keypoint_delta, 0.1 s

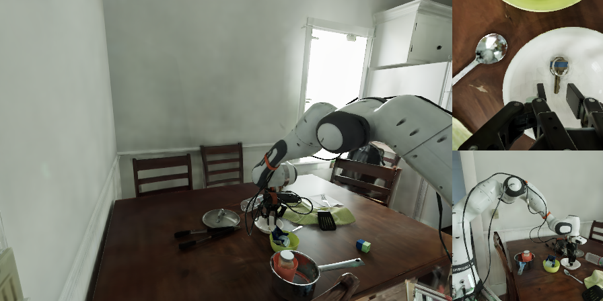R 229 561 941, 3 100 -2, -100 3 -4, 31. Camera 598, 1 22 98, 100 -2 0

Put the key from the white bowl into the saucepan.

R497524499490501501499498504
